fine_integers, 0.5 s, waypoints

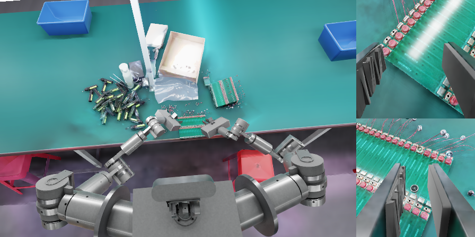R 531 -196 75, 68 36 -64, 45 -89 -3, 17. L 572 -16 48, 34 -57 -75, -81 -59 8, 43. Camera -105 10 1381, 46 -2 -89, -8 -100 -2
53146,-19609,7457,-25885,-5914,-12061,1709,57218,-1630,4755,23565,-11586,8376,4275

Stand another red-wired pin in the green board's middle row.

53144,-19607,7457,-25910,-5894,-12061,1770,58510,2771,3720,26900,-5801,5234,4232
